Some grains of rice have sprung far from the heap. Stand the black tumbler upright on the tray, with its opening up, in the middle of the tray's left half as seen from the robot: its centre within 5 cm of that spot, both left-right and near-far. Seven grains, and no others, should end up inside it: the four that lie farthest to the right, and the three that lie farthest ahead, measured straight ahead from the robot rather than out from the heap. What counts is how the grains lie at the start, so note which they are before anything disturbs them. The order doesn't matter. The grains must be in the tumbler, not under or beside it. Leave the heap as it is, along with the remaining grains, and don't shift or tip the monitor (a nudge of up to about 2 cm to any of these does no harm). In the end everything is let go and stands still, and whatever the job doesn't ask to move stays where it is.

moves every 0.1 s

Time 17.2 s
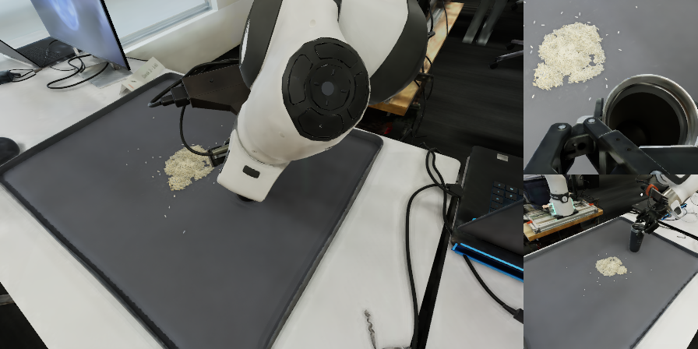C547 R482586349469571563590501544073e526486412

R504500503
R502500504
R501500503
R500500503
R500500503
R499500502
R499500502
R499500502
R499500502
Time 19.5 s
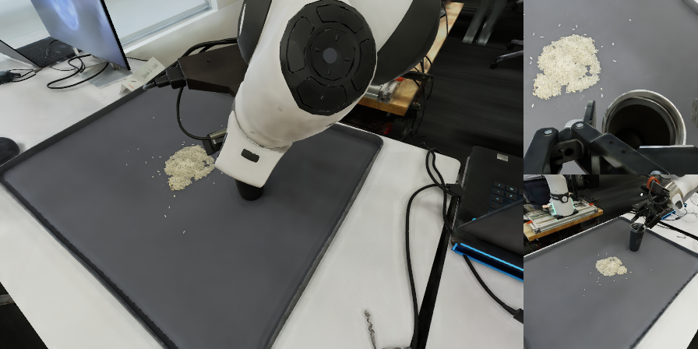C547 R482576350470570565590500543087e527482414

R487444509491509501500
R483461515487515501500
R479479522484519501500
R477491523482521502500
R478497524481522503500
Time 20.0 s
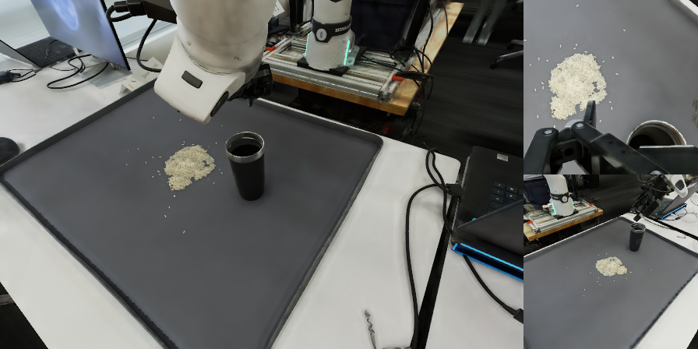C547 R475564355481579558597504526087e524471423

R480498524480523504500
R482498523480523504500
R483497523480523504500
R483496523480523504500
R483496523480523504500
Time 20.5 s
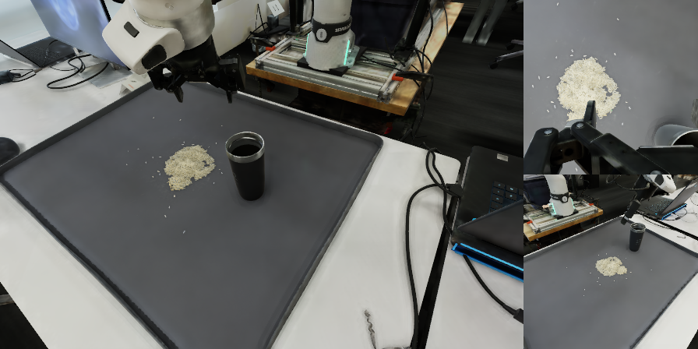C547 R467565362493589545600508501087e521461433

R483495523480523504500
R483495523480523504500
R482495522481523504500
R482494522481523504500
R489494515486517504500
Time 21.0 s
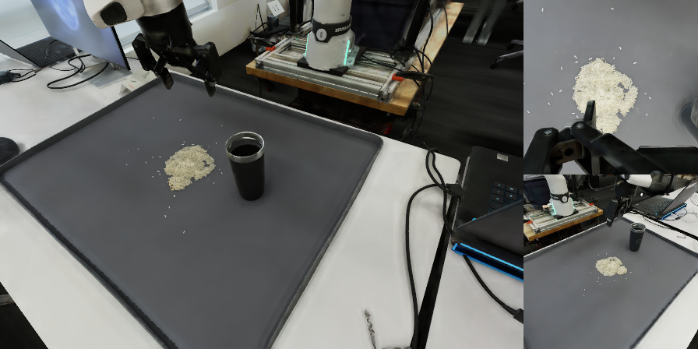C547 R458565371501597524595507470087e521452446

R491494514487515503500
R492495511487515503500
R491495510487515503500
R492495508490511503500
R493494507491510503500
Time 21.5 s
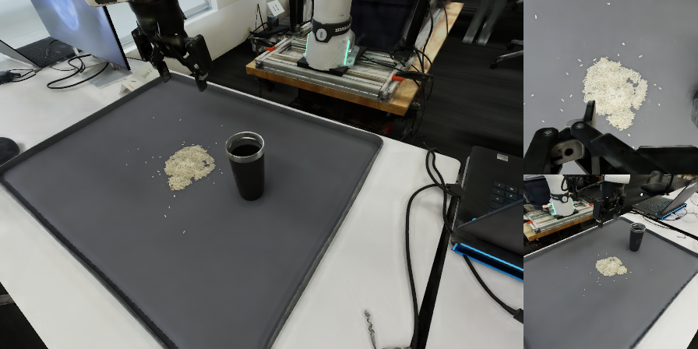C547 R455565375502599512590503456087e522449453

R494494504492509503500
R493494504492509503500
R492494505492509503500
R492494505492509503500
R492493505492509503500
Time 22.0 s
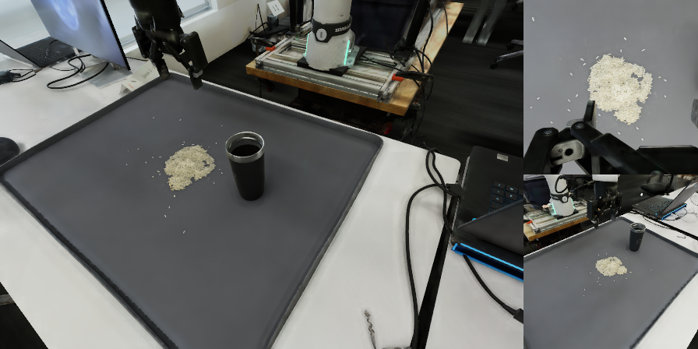C547 R453565377502600505586501449087e523447455

R494493503494507502500
R496493501496505502500
R498493499497504502500
R498494498497503502500
R498494497497503502500
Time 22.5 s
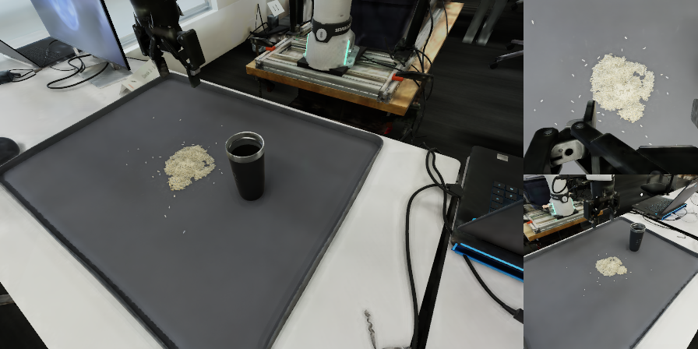C547 R452565379502600502584499445087e524446457

R498494497497503503500
R499495498498502502500
R500496500
R500498500
hold
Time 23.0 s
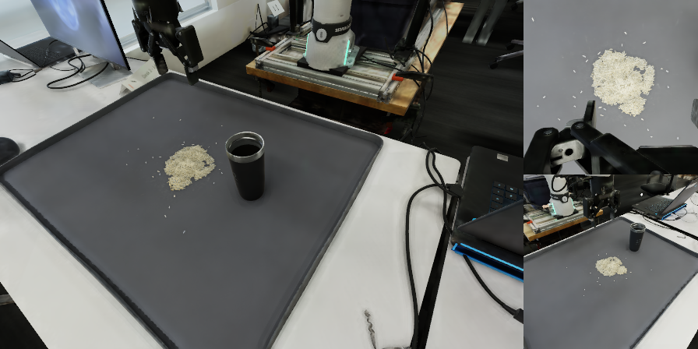C547 R451563378500600500582500443087e525446458

hold
hold
hold
hold
hold
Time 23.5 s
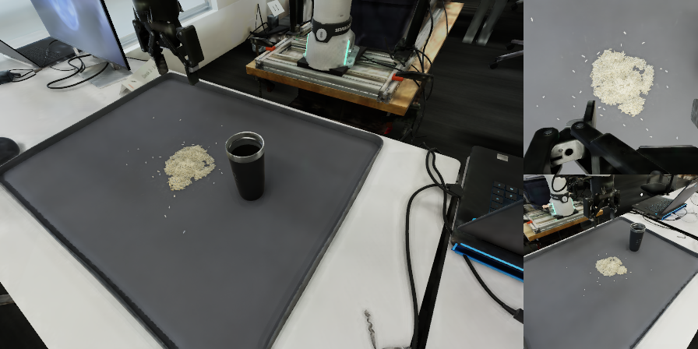C547 R451563378501600500582499443087e525446458

hold
R489508509500502500460
R480515518500505500460
R474519524500506500460
R470523528501507500460
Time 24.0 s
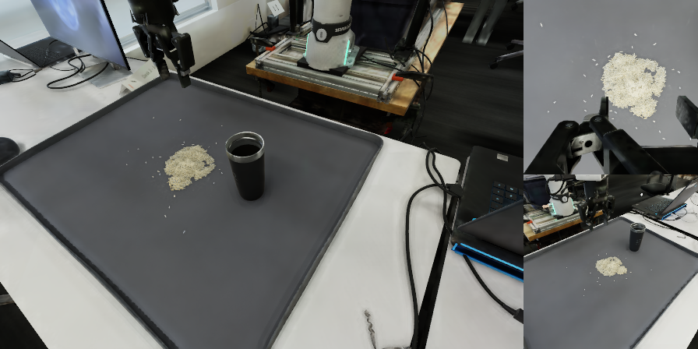C547 R448565382500600500580500440065e524446459

R468525528501507500460
R470524525500507500467
R469524526500507500477
R469524526500507500486
R471523524500506499500
